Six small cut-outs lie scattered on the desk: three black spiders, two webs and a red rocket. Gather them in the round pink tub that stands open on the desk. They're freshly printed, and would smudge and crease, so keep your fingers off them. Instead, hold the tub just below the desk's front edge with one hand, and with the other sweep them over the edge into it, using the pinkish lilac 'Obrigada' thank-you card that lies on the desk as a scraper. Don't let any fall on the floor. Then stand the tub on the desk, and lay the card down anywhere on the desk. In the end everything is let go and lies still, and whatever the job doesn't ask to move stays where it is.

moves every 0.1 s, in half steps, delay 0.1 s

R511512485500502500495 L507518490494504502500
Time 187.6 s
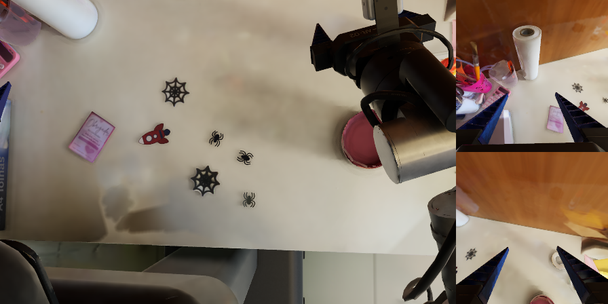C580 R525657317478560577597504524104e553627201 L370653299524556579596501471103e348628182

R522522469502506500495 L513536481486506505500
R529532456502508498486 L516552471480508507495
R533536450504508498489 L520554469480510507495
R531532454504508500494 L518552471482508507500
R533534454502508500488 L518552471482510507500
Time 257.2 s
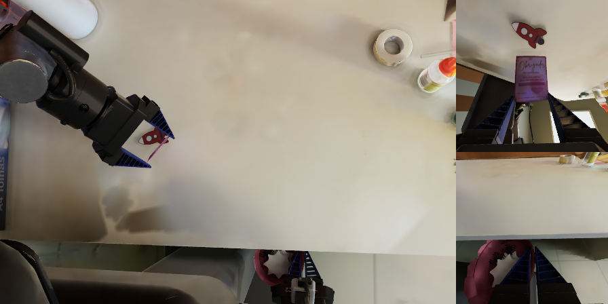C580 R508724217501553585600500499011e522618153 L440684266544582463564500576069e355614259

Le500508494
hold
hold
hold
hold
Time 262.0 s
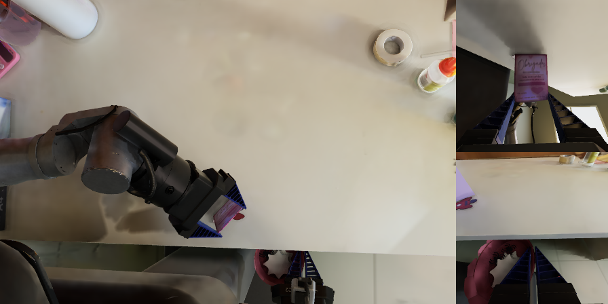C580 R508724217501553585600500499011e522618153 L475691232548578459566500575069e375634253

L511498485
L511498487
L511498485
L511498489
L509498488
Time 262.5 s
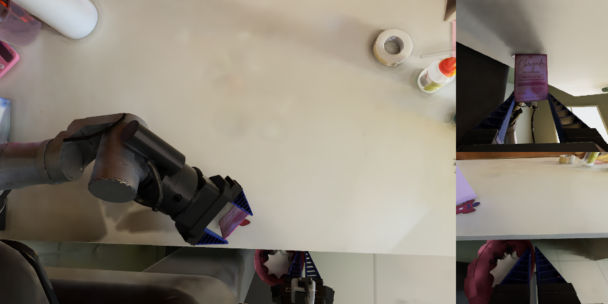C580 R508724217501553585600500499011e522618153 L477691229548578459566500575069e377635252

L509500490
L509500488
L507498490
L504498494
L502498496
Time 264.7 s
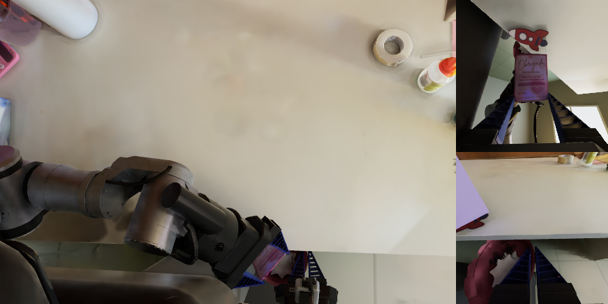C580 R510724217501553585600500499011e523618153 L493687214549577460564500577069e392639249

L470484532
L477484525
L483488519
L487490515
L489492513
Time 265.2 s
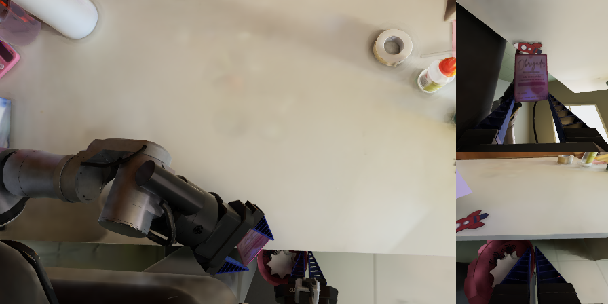C580 R510724217501553585600500499011e523618153 L486684220549577460564500577069e385636253

L491492514
L491494512
L493496510502502498490
L494496508
L493494510
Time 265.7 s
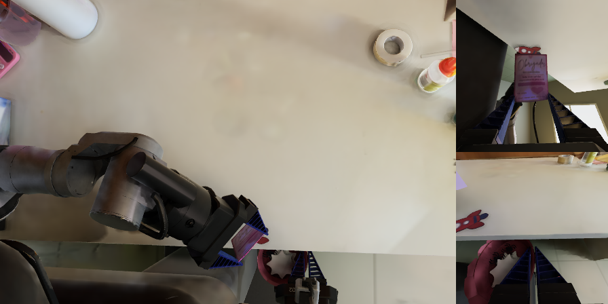C580 R510724217501553585600500499011e523618153 L484683222549578460565499576069e383635254

L493494510e493488512
L496496508
hold
hold
hold
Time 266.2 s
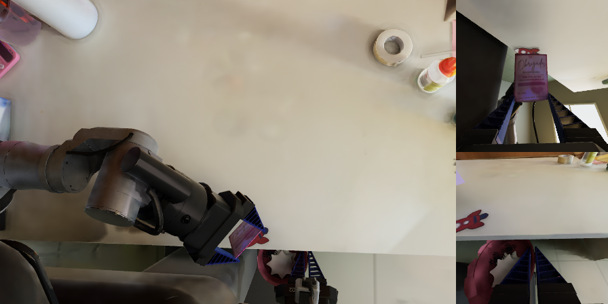C580 R510724217501553585600500499011e523618153 L483682224549577460565498576069e380634254

hold
R492500500 L498506500494500496490
R482500499 L494512500489500489490
R484500499 L488526507485496485490
R490500497 L485532511481496481490
R496498498 L477536519487496489490
R496498498 L472536529494496498490
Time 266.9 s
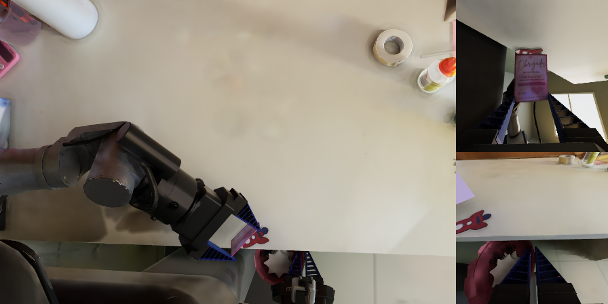C580 R508724217501553585600500499011e522618153 L480687224558565451565499576069e374636250

L489522515
L504516502
L515506489
L515504483
L521502477
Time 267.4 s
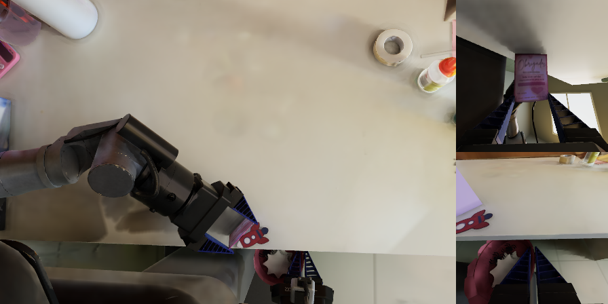C580 R508724217501553585600500499011e522618153 L480690225559564451564499577069e374637248

L526500473
L528500471
L530500472
L528500471
L526502473
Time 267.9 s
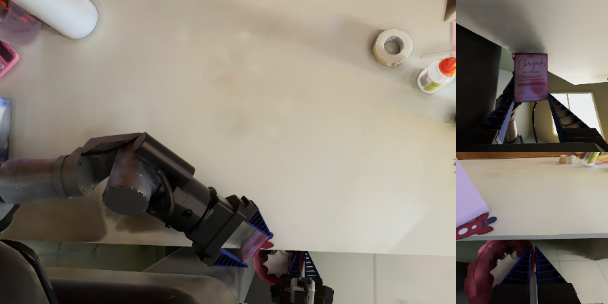C580 R508724217501553585600500499011e522618153 L487690219559564451564499577069e379639247

L525502475
L525502475
L506484492500500502490
L487466509502502504490
L474466527510504507490
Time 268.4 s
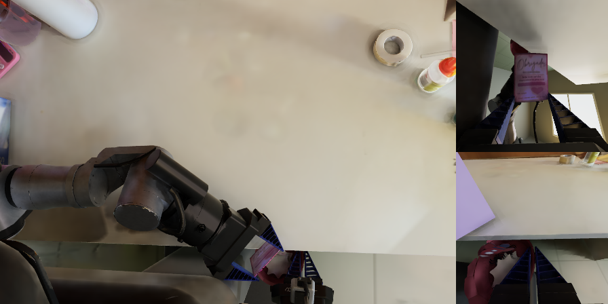C580 R508724217501553585600500499011e522618153 L491688214558565451564501577069e383640247

L472476530512506509490
L474484527510506507490
L481486523508504506490e495488514
L485490517506502506490
L489490513504502502490
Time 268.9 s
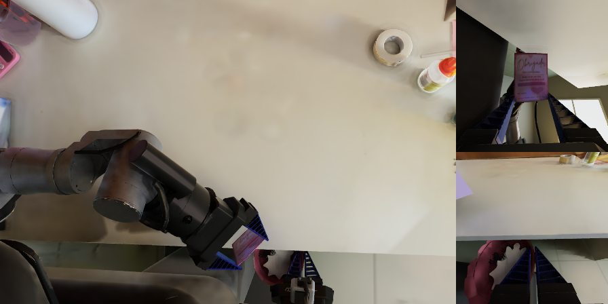C580 R508724217501553585600500499011e522618153 L484683220551573454568500574069e381635253

L489492511504502502490
L491494512504502502490
L493494510504502502490
L493496510
L493496510504500502490
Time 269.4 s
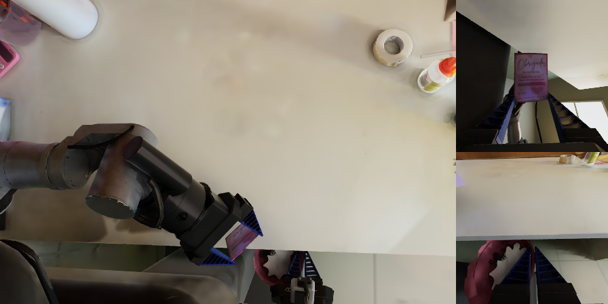C580 R508724217501553585600500499011e522618153 L482682222548575455569499572069e381634255

L493496510
L496494508
L498498506
L500498502
hold
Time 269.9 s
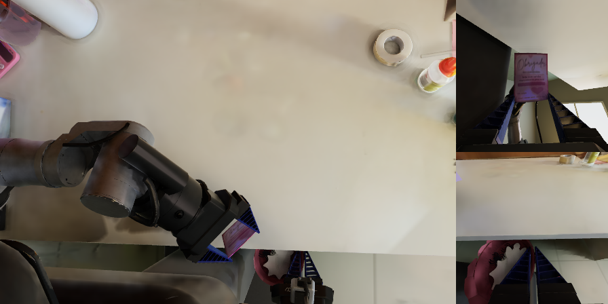C580 R508723217501553585600500499011e522618153 L480681223548576456569499572069e380632256

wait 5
R499500478 L483506515506506506490
R498500456 L464510530511510511490
R499500444 L453514543515510513490
R501498446 L449514545517510513490
R503496452 L454512541515510511490
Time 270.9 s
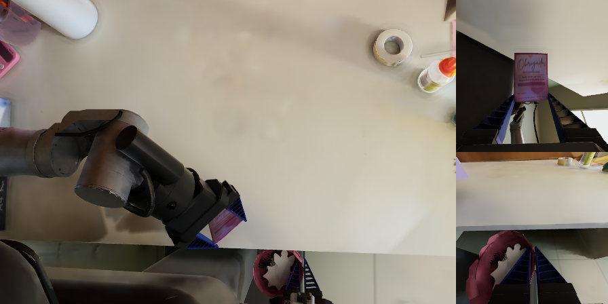C580 R507722209501552585600500499011e522615152 L471684231537584461574498567069e378628260

R506476468 L454512541515512511490
R507456482 L449514545517514511490
R507448490 L450514543517512511490
R510446495 L448516543517512513490e486488505
R510444495 L448516543517514511490e486490503
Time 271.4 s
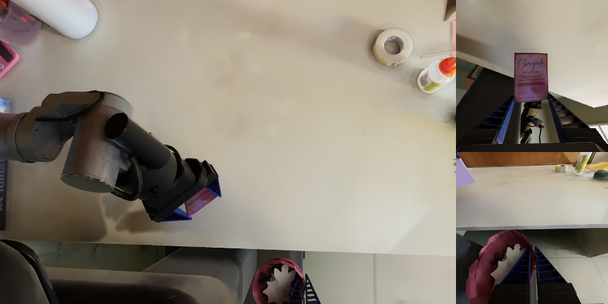C580 R508712205501553585600500499011e524607148 L460687242525592470581497559069e375622264

R510446497 L452514543516510509490
R512452509 L450514543517512511490
R513456521 L446514541519514511490
R513460527 L450514539518512509490
R514480541 L448516537518514509490
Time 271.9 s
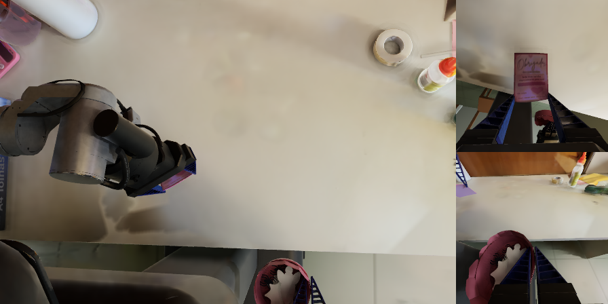C580 R510697209501553585600500499011e528595145 L445691255513598485588496548069e370618265

R517496555 L444518539520514509490
R515500555 L450516531518512507490e472496490
R515502559e492510498 L448518527518514507490e471500486
R514504565e488514497 L444520527520516507490
R517502557 L451520523516514507490
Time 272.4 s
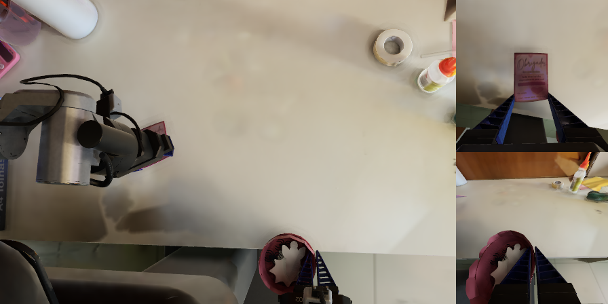C580 R513697224501553584600500499011e528594145 L431695265505600503593494535069e362615263

R515502559 L451520517516514505490
R516504565 L443524521520516505490
R515500559 L449522511514514505490
R515502557 L451522511514516505490
R515506561 L443524519520518505490
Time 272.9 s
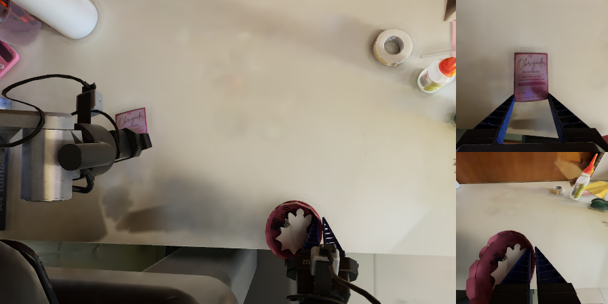C580 R516697237501553585600500499011e526599146 L419700271503598517597493523069e354613259

R513502551 L451522509514514505490e464502466
R508514531 L462524504510512503490e468506466
R507526520 L461526512514512501490
R505530510 L470530502506508502490
R504528504 L488530491
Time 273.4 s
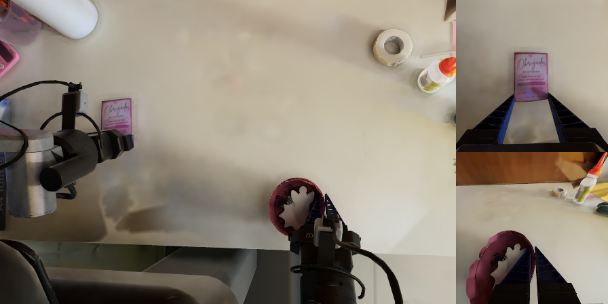C580 R517700247501553585600500499011e522607147 L408706275503595531599494509069e346612252

R502520500498502500517 L498518496500500500521
R502510498498502502517 L498508496500500500521
R502508496498500502513 L498504496498500500517
R502506496 L498504496
R502506496
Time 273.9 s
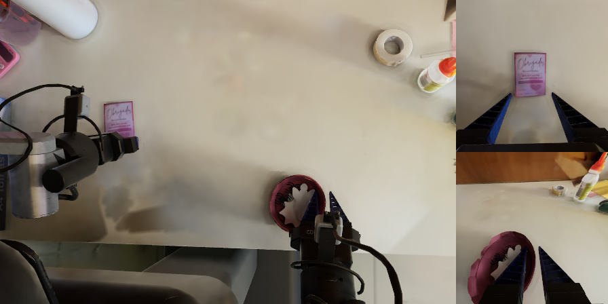C580 R518702248501553585600500498027e522609148 L408708275504595531599493509089e346613251

R500506496
R500506496
R504504498
R506502498
R504476494 L500478500
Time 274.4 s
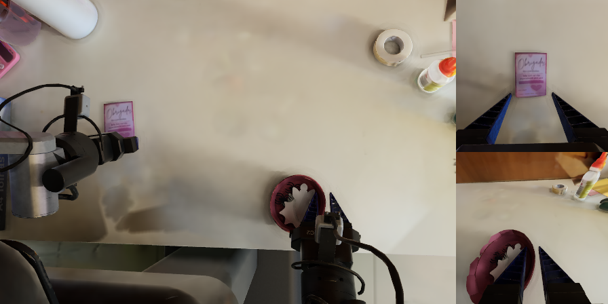C580 R518703247501553585600501498027e522608148 L408708275503595531599494509089e346613251

R501454488 L500454500
R501436484 L506426504
R501428482 L506414502e484470501
R501434484500500498533 L506424504e486476499
R501444484500500498533 L506440502
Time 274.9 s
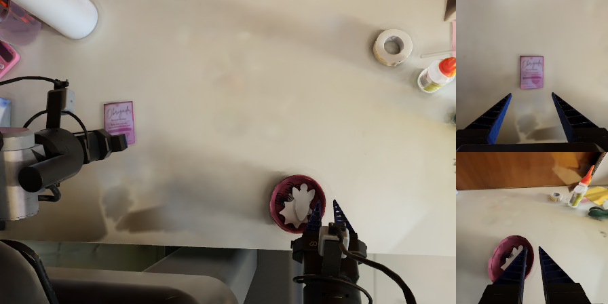C580 R518688243502553585600500498040e521597143 L407692275503595530599494509089e343607252

R501468490500500500520 L504468502
R500488498 L506488504
L502496502
L502496502
hold
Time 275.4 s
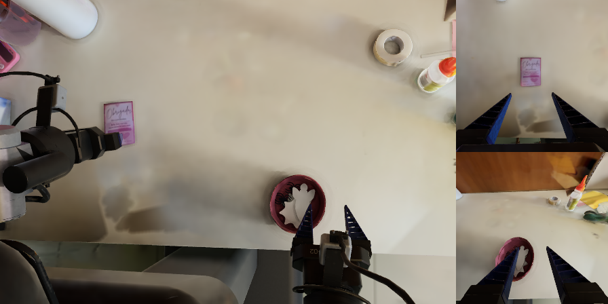C580 R518684242502553585600501498060e521591142 L407689275503595530599494509089e342605253

hold
hold
hold
hold
hold
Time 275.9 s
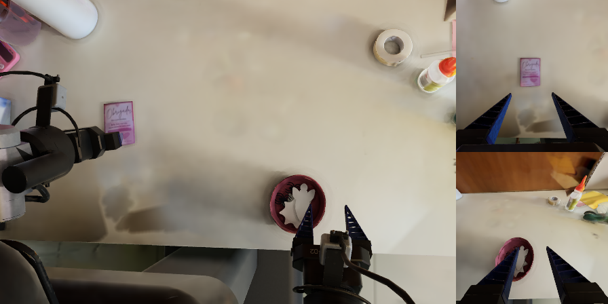C580 R518684242502553585600500498060e521591142 L408688275503595530599494509089e342604253

hold
hold
hold
hold
hold
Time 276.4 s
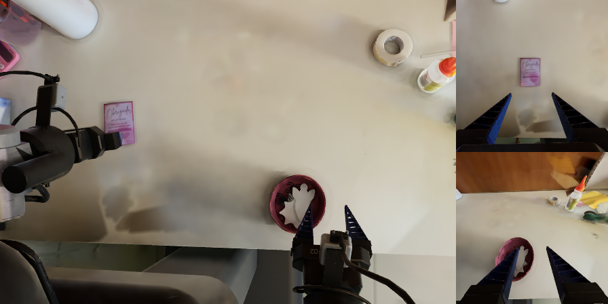C580 R518684242502553585600500498060e521591142 L408688275503595530599494509089e342604253

done
